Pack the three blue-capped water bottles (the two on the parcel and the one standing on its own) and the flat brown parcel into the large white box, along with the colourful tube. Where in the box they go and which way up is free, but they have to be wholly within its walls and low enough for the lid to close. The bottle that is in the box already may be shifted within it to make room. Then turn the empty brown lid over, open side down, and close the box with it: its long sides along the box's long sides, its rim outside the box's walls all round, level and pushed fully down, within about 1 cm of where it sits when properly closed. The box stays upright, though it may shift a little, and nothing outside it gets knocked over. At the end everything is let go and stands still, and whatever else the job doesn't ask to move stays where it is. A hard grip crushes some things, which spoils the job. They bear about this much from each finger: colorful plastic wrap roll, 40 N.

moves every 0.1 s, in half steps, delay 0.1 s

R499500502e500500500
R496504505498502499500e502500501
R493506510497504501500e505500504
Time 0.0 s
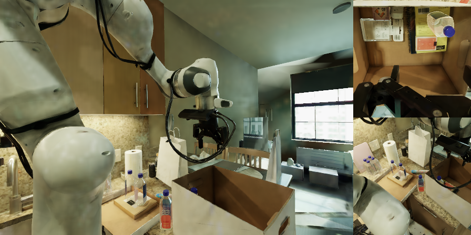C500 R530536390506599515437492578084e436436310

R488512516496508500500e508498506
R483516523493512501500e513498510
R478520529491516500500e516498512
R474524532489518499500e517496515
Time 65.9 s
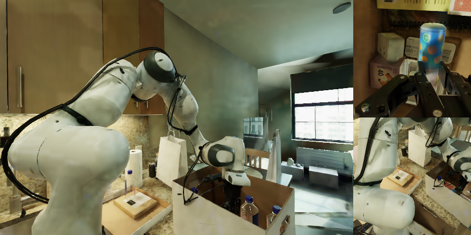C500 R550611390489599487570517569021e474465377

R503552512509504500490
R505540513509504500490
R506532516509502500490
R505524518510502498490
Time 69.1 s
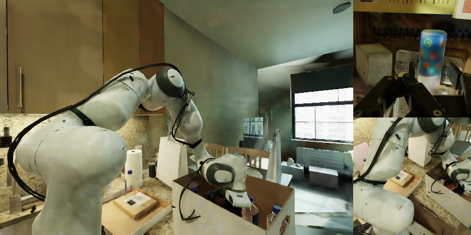C500 R550627391489599492571514569046e481475381

hold
hold
R502478501498500499514
R502456501498500499514
R502418501498500499511
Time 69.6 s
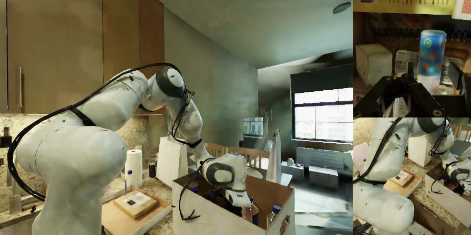C500 R551626392490599492571513569058e480473380

R498386499
R492360498
R487348500497504503500
R484344501497504503500
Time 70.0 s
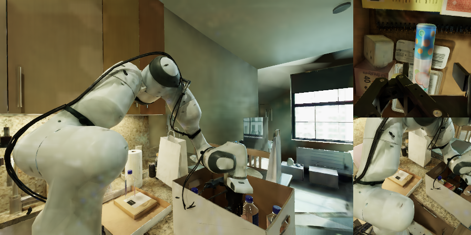C500 R553609392491599493570512571060e476464375

R483346499497506503500
R483348499495506502500
R484350497495506502500
R485350500495506502500
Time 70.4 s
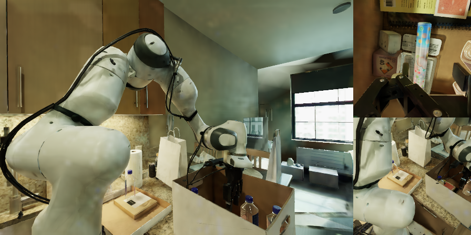C500 R553587393490599493570512571060e469452365

R487350500495506502500
R489356499495506502500
R495358502496506500500
R499382502494506499500
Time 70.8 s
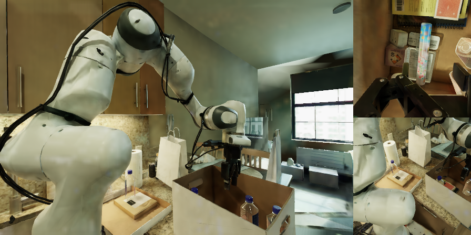C500 R551567393489599493569512571060e464444354

R501406503494506499500
R504440502492506498500
R504466500492506498500
R507482499490506498500
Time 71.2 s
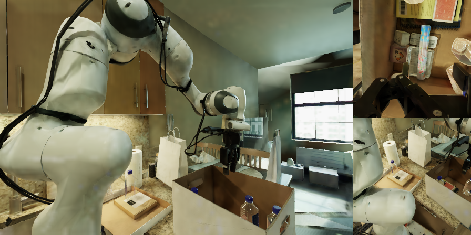C500 R550557394488599495569512571060e462441346

R507486499488506497500
R507488499488506497500
R510488498490506498500
R509488500493504497500
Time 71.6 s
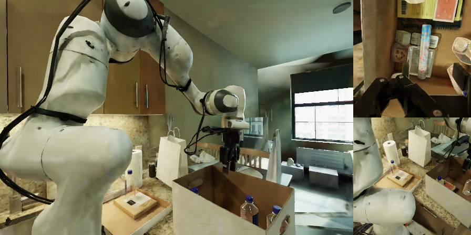C500 R550556394488599494570513570060e462441346

R511492501495502497500
R509498500
R505502498
R503504499
